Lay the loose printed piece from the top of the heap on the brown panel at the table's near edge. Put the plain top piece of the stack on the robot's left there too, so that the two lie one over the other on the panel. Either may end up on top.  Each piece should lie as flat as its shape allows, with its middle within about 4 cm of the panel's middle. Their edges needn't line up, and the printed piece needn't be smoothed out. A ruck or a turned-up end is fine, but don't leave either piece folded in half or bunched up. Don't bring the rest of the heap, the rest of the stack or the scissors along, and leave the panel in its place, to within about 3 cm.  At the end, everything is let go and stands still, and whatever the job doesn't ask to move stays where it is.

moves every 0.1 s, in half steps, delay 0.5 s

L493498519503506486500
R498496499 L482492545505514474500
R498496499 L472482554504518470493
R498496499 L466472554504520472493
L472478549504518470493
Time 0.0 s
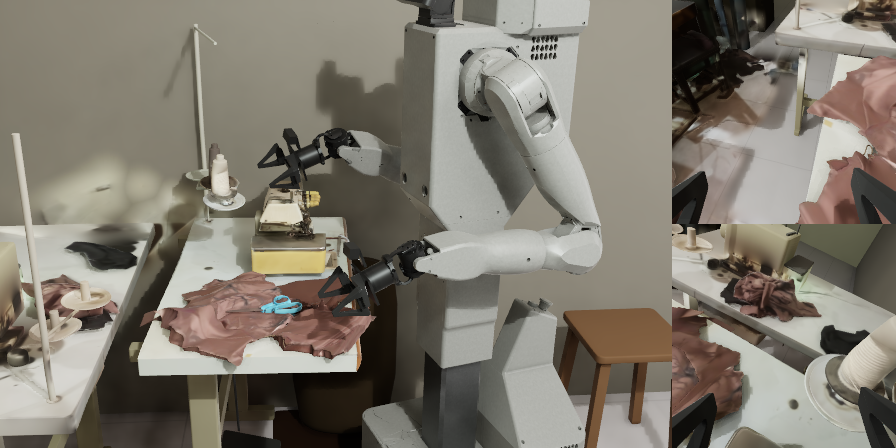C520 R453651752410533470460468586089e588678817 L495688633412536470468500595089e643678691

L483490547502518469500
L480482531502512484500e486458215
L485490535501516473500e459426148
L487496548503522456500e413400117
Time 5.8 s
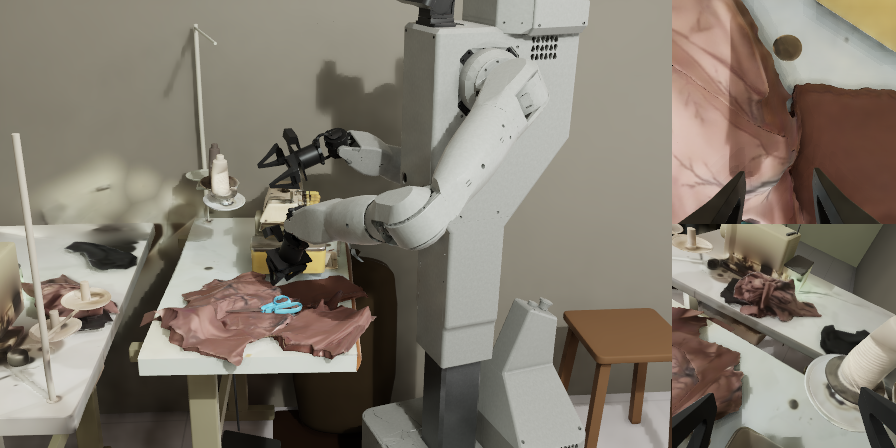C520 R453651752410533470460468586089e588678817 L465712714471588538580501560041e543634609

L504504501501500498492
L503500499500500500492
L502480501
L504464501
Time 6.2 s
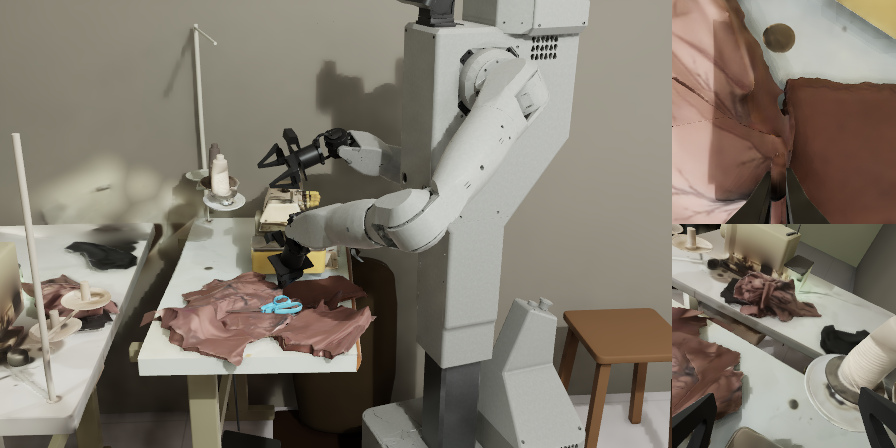C520 R453651752410533470460468586089e588678817 L466715714471588538580500560008e543636610

L505454504
L500450500
L497468497
L495486496
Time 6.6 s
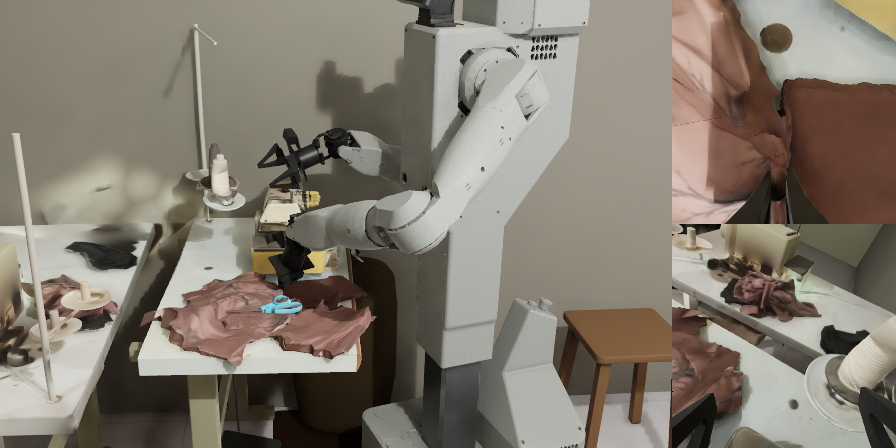C520 R453651752410533470460468586089e588678817 L466715714471588538580501560008e543636610

L497498497
hold
hold
hold
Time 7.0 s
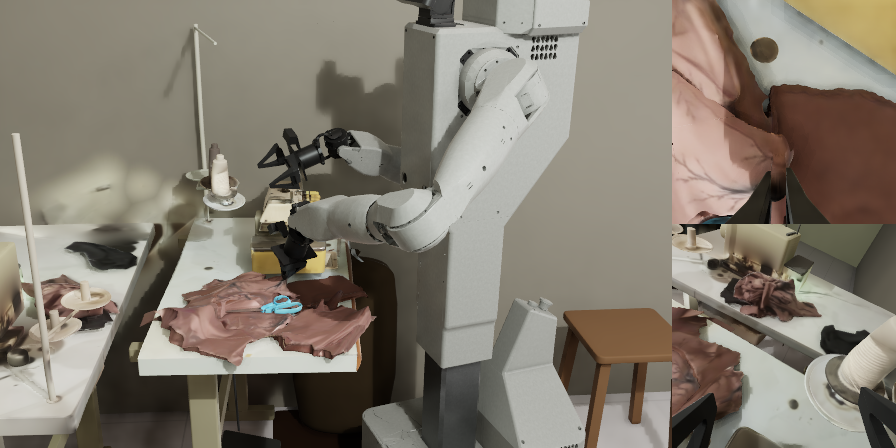C520 R453651752410533470460468586089e588678817 L468708716473588538581499559008e543635609

L526476509
L555452519
L578454532503504499492
L581474535503506497492e515500488
L564490523e505494491
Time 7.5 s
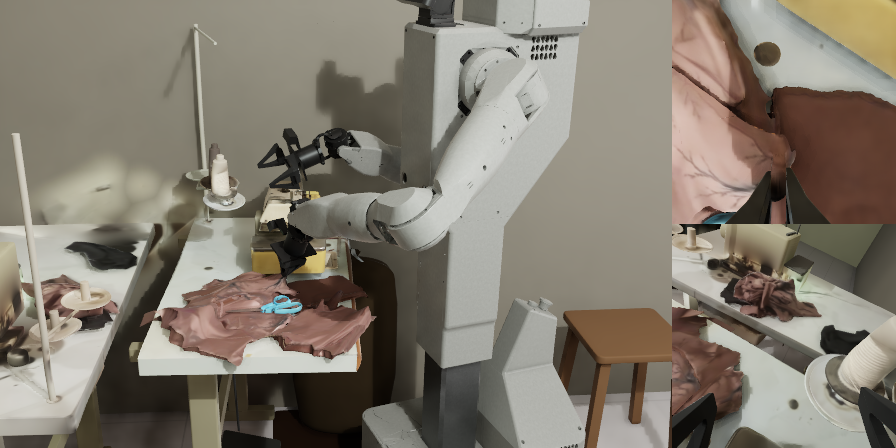C520 R453651752410533470460468586089e588678817 L468707716472588538581500559008e544635608

L560496521
L558498521499502502492
L562502524
L573520528501504496492e512514502
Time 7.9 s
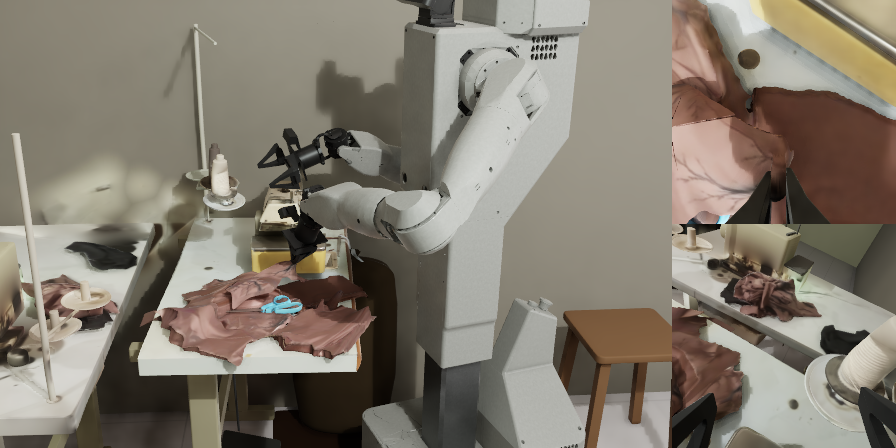C520 R453651752410533470460468586089e588678817 L476699719471588538581501559008e547635606

L572532523e513516505
L564528523501504498492
L551526524
L551536522
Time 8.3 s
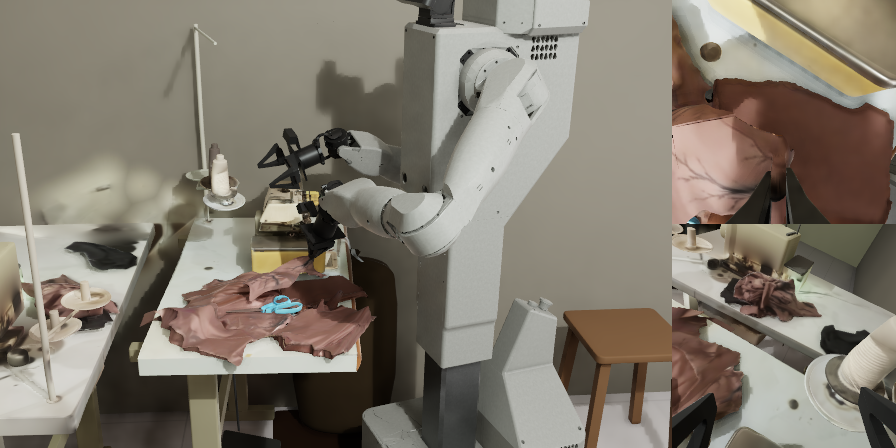C520 R453651752410533470460468586089e588678817 L487697724471587539581502558008e549637606

L554542521
L539528516
L521522514
L516522510
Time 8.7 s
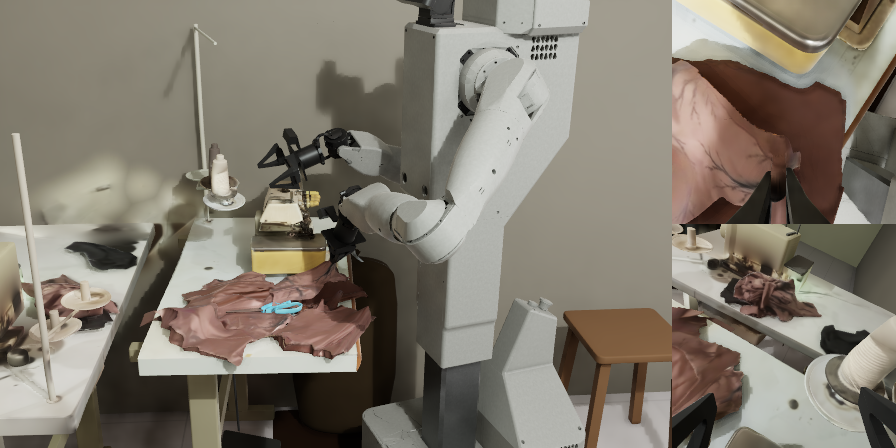C520 R453651752410533470460468586089e588678817 L500703728473588539583500556008e552640606

L514522509e519524511
L518524509e522526510
L521522507
L515516505
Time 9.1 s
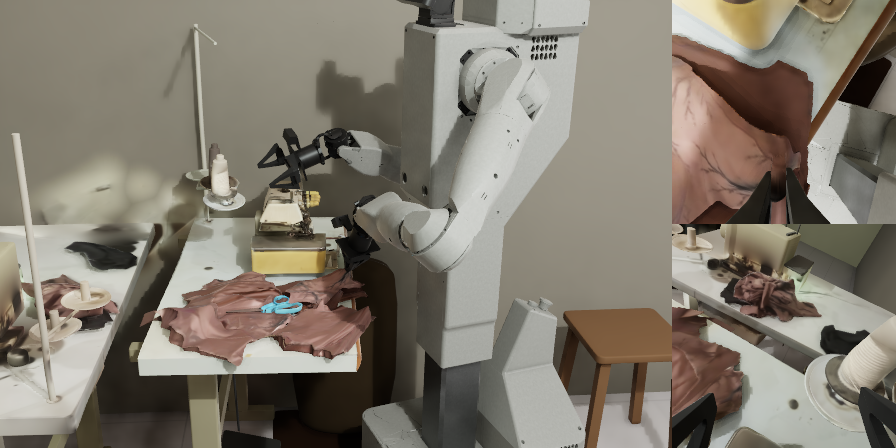C520 R453651752410533470460468586089e588678817 L510710731475589539583499556008e556645608

L507512505
L507514505500502500492
L509514505e516518508
L509510505e519518507
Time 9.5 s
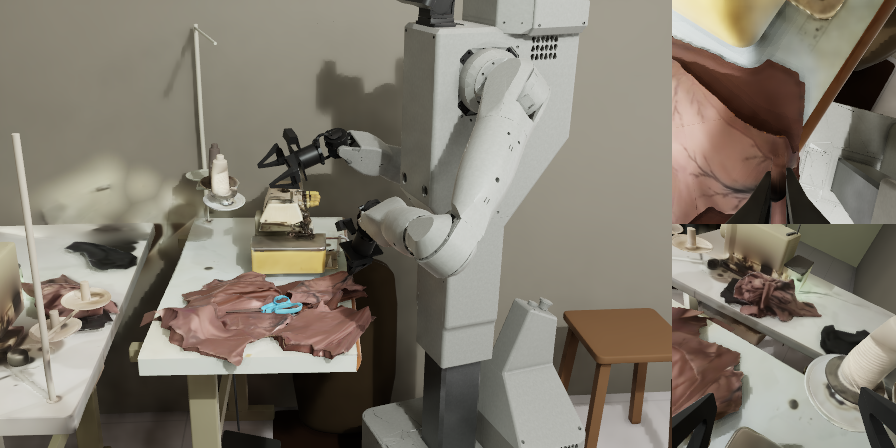C520 R453651752410533470460468586089e588678817 L512714732473588539583500556008e559648609

L509508503
L506504502
hold
hold
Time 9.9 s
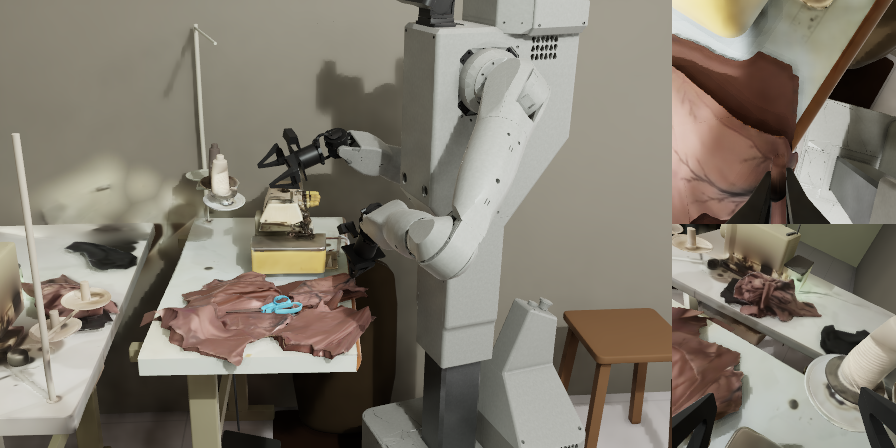C520 R453651752410533470460468586089e588678817 L513716733473588539583500556008e560649610

hold
hold
L500500500498500499522
L500500500500500500522
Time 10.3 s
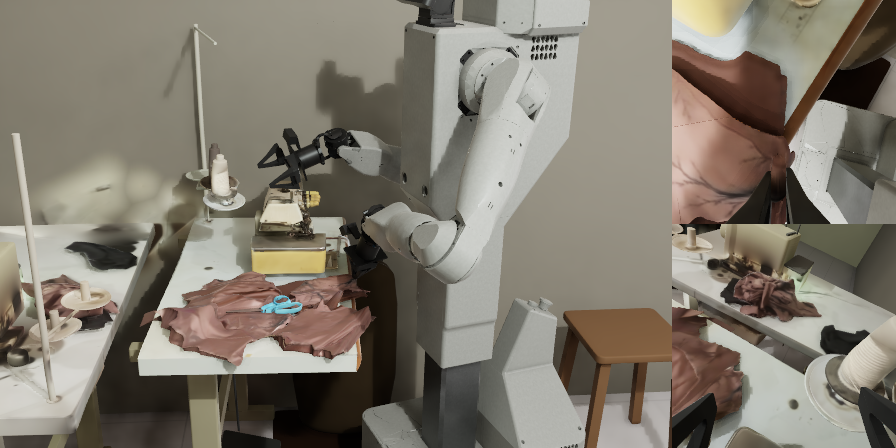C520 R453651752410533470460468586089e588678817 L514717734474588540583500555008e562651611

L502500501500500500518
hold
hold
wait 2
L503464492
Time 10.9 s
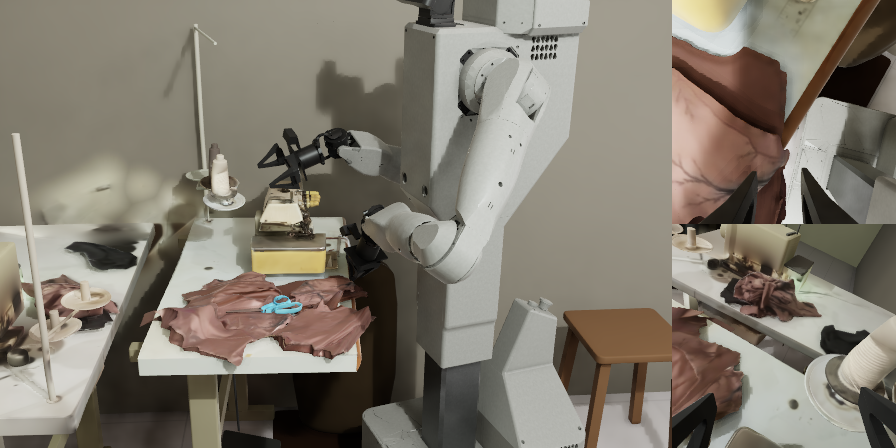C520 R453651752410533470460468586089e588678817 L514717734475588539583500555028e562651611

L505428487
L502414469503494503500
L499428449502490505500
L506462428501486503500
L507482420499484502500
L503490427501484503500
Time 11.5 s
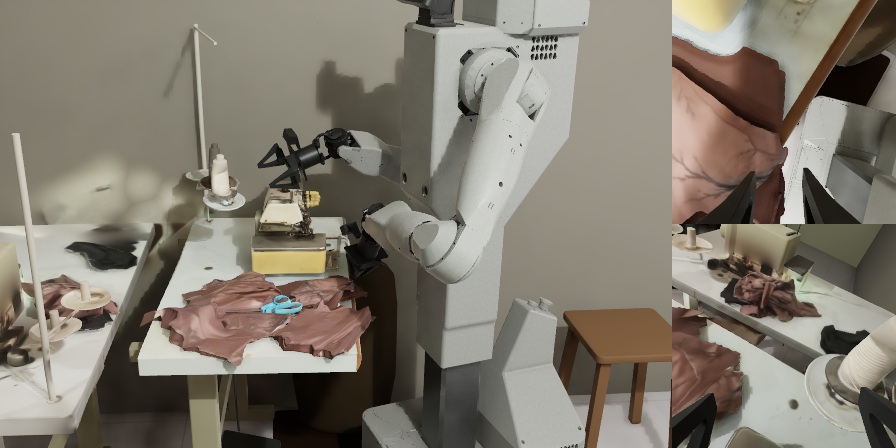C520 R453651752410533470460468586089e588678817 L515714733475589539584499555028e563651610

L503494427504484501507e555460452
L503494425503482503507
L504496417501482503500
L502500441501488503500
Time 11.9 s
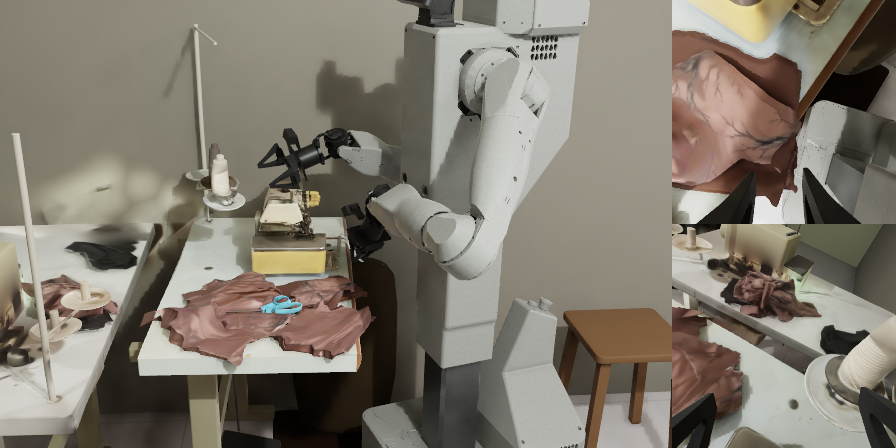C520 R453651752410533470460468586089e588678817 L515700725470587540580500560028e569645602

L499500442501488503500
L501496437503486503500
L504494427503484503500e577468474
L504502434499486502500e568478482
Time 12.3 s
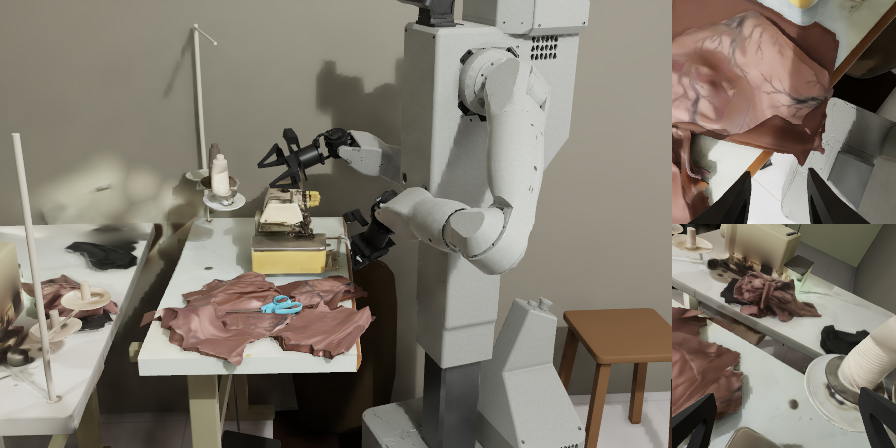C520 R453651752410533470460468586089e588678817 L516699711464585538572500569034e580638593

L509506450502488501507
L516508466503492499507
L504500463502492501500
L504500465500492500500
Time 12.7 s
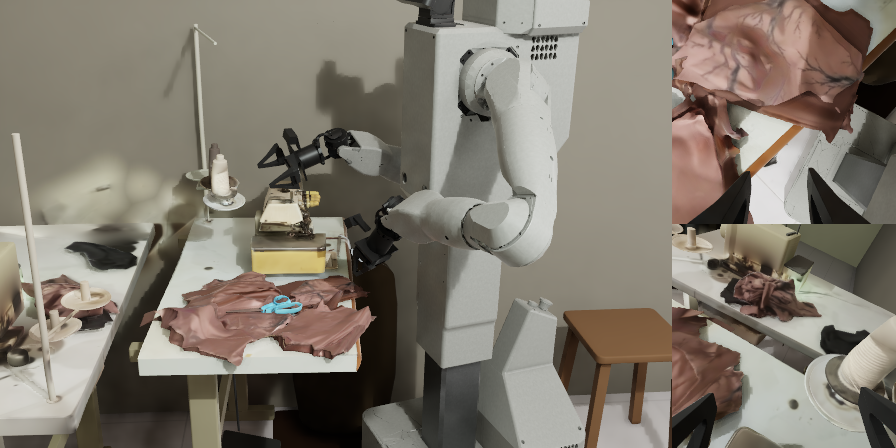C520 R453651752410533470460468586089e588678817 L516698699459584536566500575035e589632587

L502500471500494500500
L499498478501496503500
L500498483501496503500e522494497
L502498482e522496499
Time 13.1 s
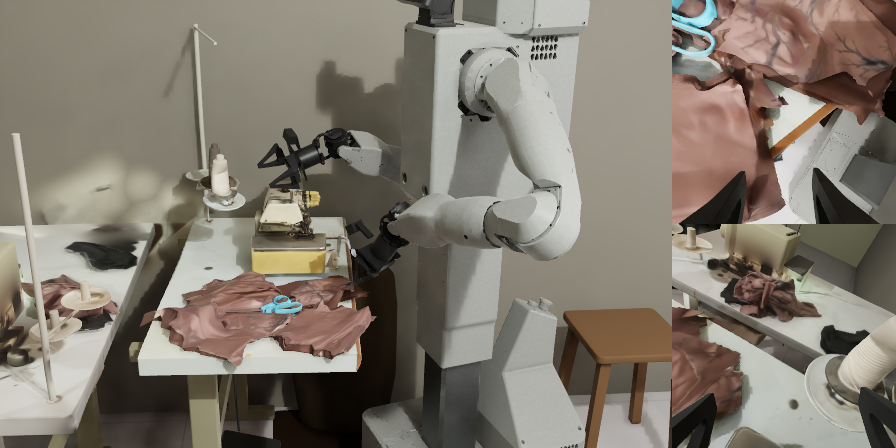C520 R453651752410533470460468586089e588678817 L516699689455583533560500580041e599627584

L505502485501496498500
L507502486501496498500
L504500489
L500500494
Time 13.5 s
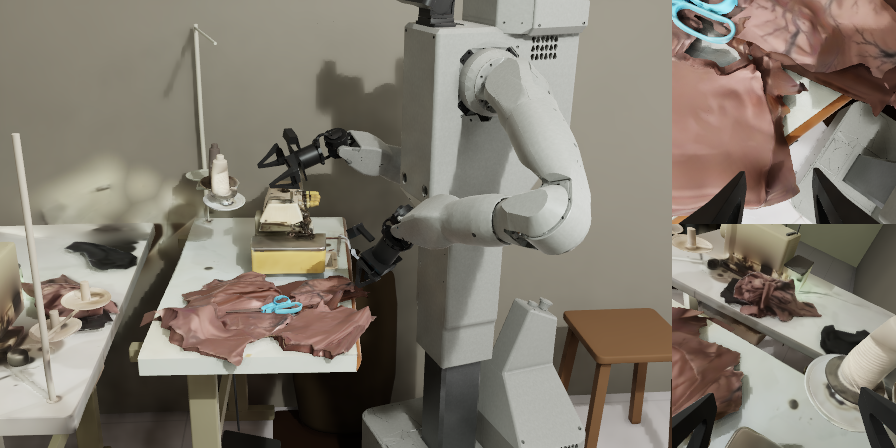C520 R453651752410533470460468586089e588678817 L516698684453582532557501582041e603624583

hold
hold
hold
L484522509
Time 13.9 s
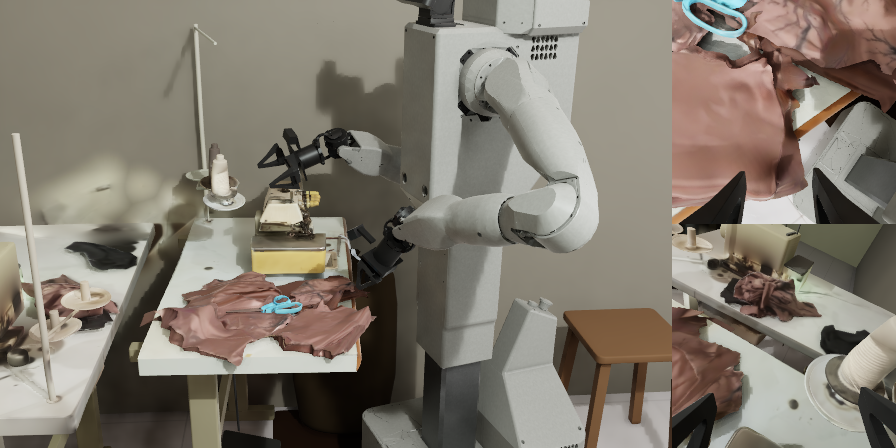C520 R453651752410533470460468586089e588678817 L517698682453582531556501583041e606623582

L468546518
L469542521
L469540527502504501500
L467548528
L476540513
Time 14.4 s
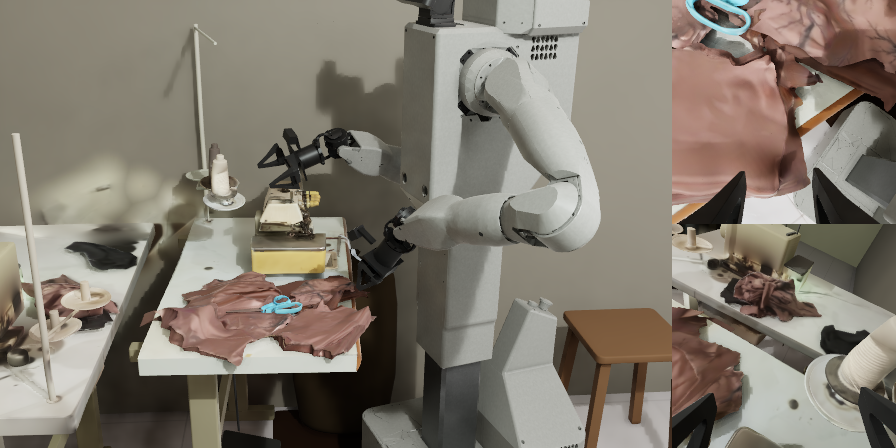C520 R453651752410533470460468586089e588678817 L517699681452582531555501583041e606623582

L486530514
L492526516
L495534509
L497536508e501524515
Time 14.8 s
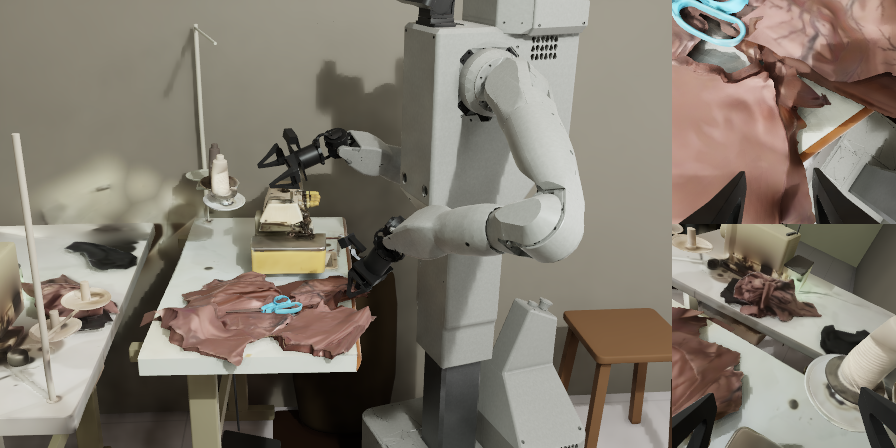C520 R453651752410533470460468586089e588678817 L510706684452582532556500583041e600630585

L499518508502502501460e505518510
L506510508503502499460
L510508508501502496473
L503506499498500499491
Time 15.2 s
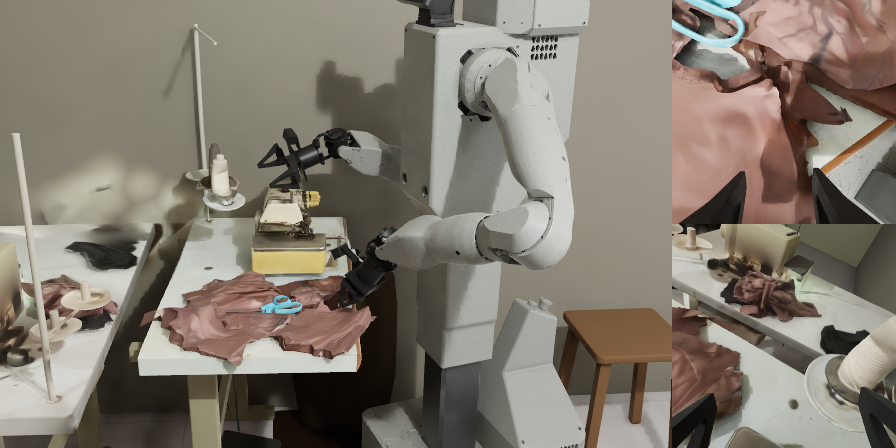C520 R453651752410533470460468586089e588678817 L506713685452582531556501583041e597634588

L501504498498498499492
L503504499500500500492
L501484498
L499464496
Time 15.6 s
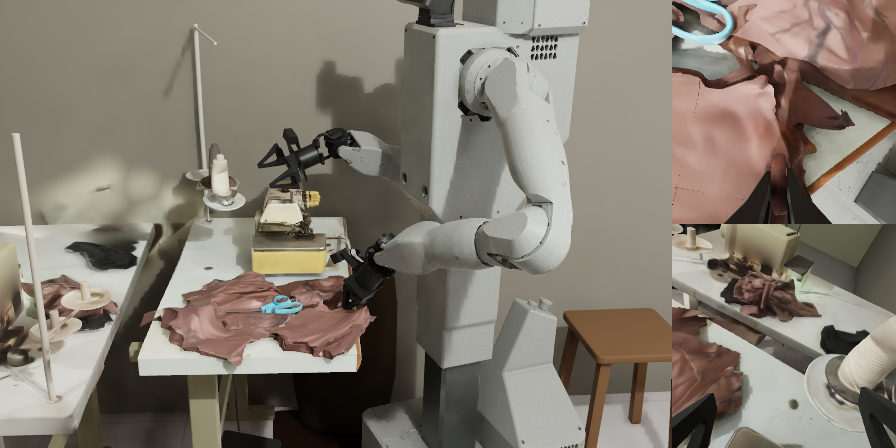C520 R453651752410533470460468586089e588678817 L506716687452581533557500582009e597636589

L494448494
L490440492
L490462492
L496484494
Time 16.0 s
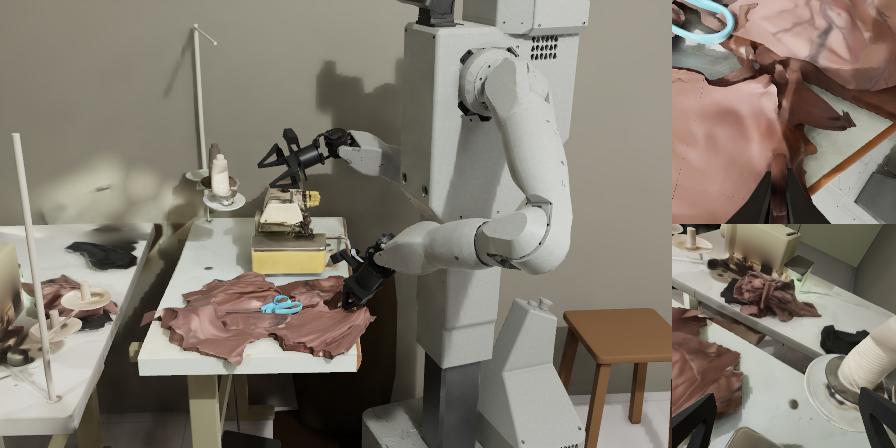C520 R453651752410533470460468586089e588678817 L506716687452581533556500583009e597636589

L498496499
hold
hold
hold
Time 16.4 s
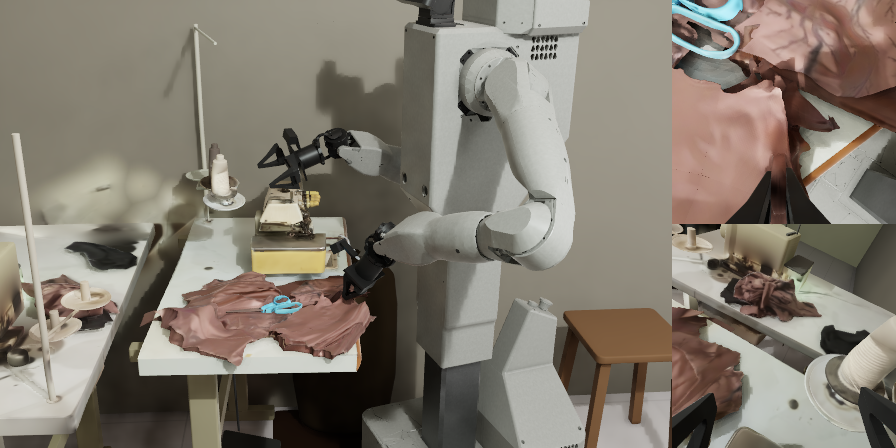C520 R453651752410533470460468586089e588678817 L506708687453582533557500582009e597634588

hold
L491452488500504500492
L480408478500508500492
L467376467499510502492
